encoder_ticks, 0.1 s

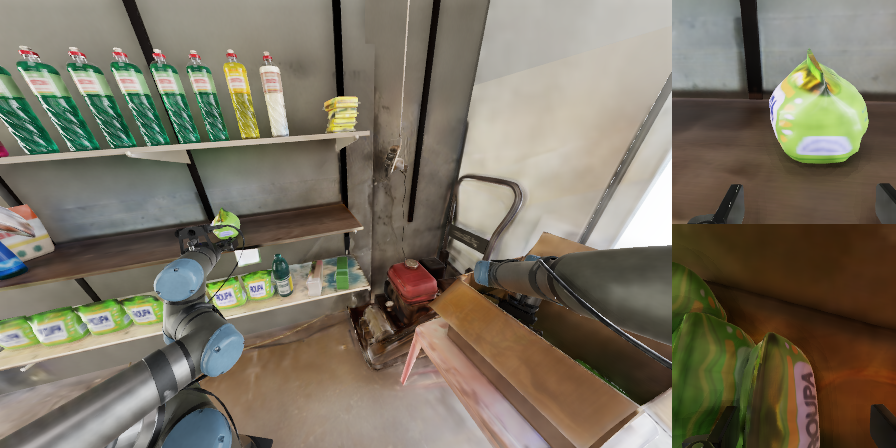R joints -107 -104 -113 -73 100 208, 376 -504 64, -28 29 -91, 72 69 0, 87. L joints 65 -130 143 -171 -39 -17, 416 489 437, 87 45 -21, 46 -89 0, 87. Camera -101 -26 761, 89 14 -43, 12 -99 -7
834,864,760,1217,3187,4410,87,2787,564,3680,98,1604,1856,87

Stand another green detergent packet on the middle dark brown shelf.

833,857,755,1228,3187,4409,88,2787,564,3680,98,1604,1856,88
